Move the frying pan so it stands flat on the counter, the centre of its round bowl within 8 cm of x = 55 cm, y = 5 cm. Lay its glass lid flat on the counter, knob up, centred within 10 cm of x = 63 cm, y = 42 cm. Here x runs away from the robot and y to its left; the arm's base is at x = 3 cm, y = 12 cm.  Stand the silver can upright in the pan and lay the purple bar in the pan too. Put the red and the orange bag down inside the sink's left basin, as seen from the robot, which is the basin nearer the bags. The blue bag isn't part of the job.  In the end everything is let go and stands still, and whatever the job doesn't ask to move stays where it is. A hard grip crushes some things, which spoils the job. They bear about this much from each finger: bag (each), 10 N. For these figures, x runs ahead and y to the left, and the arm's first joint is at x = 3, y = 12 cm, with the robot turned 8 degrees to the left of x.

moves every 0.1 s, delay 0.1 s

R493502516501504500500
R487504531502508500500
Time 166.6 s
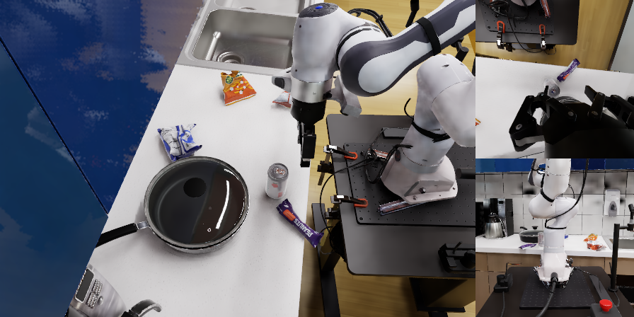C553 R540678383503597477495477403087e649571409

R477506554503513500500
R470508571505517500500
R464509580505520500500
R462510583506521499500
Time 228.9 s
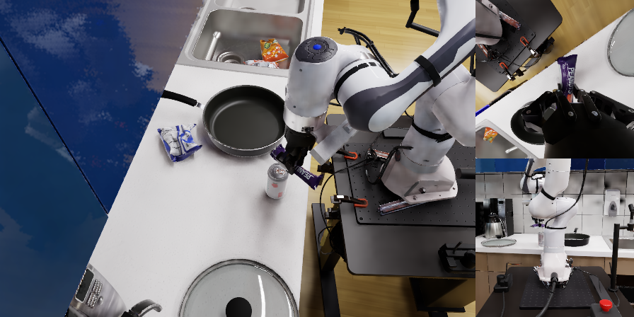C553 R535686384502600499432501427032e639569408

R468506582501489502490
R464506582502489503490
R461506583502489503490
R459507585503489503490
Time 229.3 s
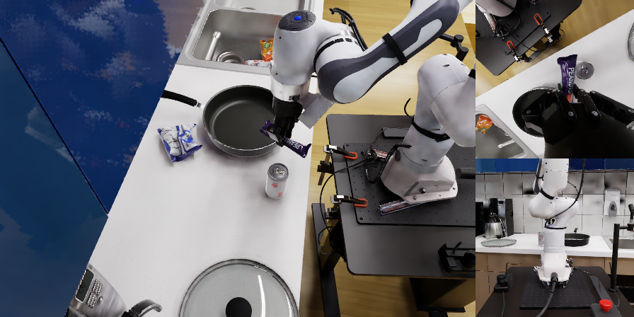C553 R530688408503600498440500420032e635568409

R459508587503489503490
R459508588503488503490
R459509589504488503490
R459510589504488502490
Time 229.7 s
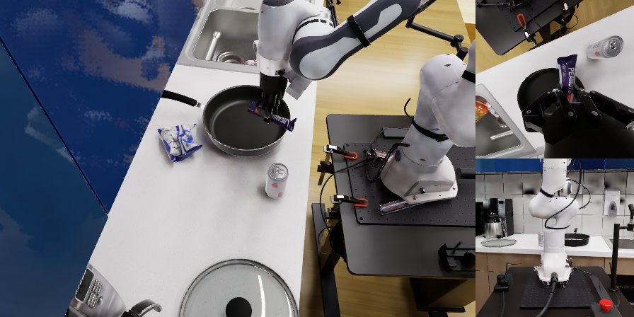C553 R522690431502600497449499414032e624568411

R462523580503490502490
R465536571503492502490
R472552551503495502490
R478563535504497501490
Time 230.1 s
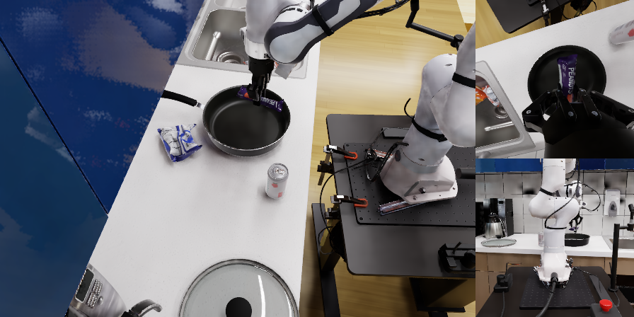C553 R516696451501600497458498409032e610570414

R482560522504498501490
R485553516504499502490
R485539513504499503490
R486528512503499503490
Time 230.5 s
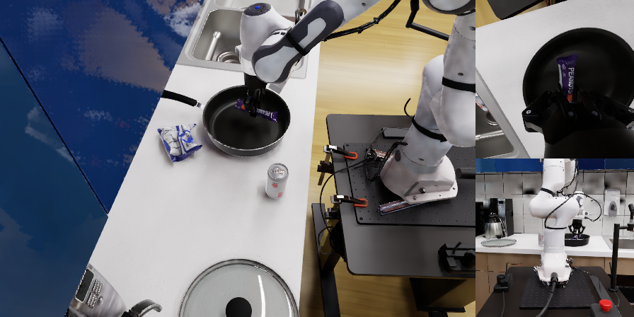C553 R514714455503600498459499409032e595575415

R487517512503499503490
R488511512503500503490
R488505512503500504524
R488501512503500504524
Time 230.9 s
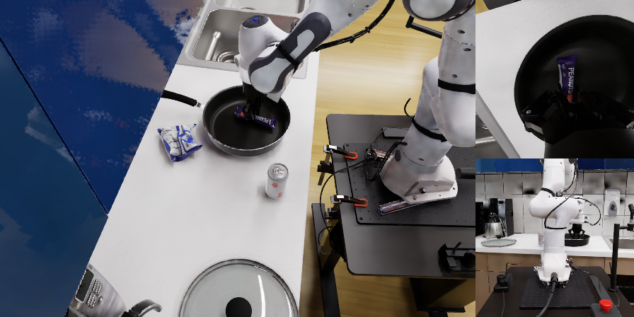C553 R514721455503600498460499408032e590578415

R489499511503500504524
R490499511503500503517
R490499511503500503508
R490499511503500503500
